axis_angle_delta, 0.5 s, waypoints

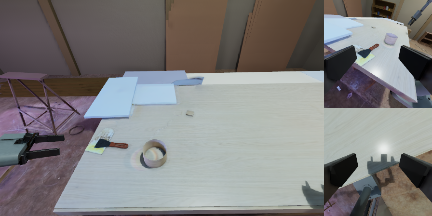R 524 -629 139, 25 0 -97, -44 -89 -11, 88. L 637 430 143, 37 -87 -33, -87 -45 21, 88. Base. Camera 302 -2 578, 80 1 -61, 0 -100 -2

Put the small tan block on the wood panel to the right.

right position: 0.0 0.0 0.0; rotation: 0.76 -0.56 -0.32 0.1; gripper: 8.8
left position: -0.1 0.0 -0.1; rotation: -0.76 -0.49 0.43 0.1
base: 2.5 -0.2 0.0
